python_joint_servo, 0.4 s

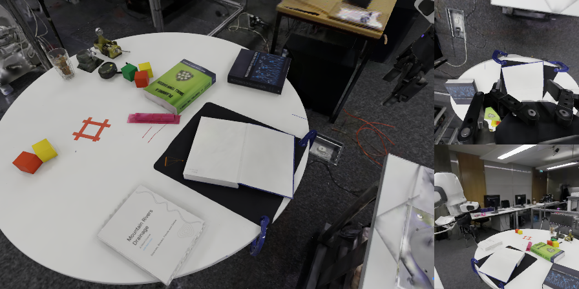R joints -10 -50 -22 -159 -13 123 -27, 307 -173 335, 24 -1 -97, -11 99 -4, 88. Camera 426 440 765, 29 -52 -80, -87 -49 0
arm.servo_j([-0.169, -0.872, -0.390, -2.782, -0.232, 2.155, -0.479])
arm.gripper.move(0.088)

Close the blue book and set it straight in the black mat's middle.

arm.servo_j([-0.007, -0.558, -0.547, -2.612, -0.095, 2.208, -0.571])
arm.gripper.move(0.082)
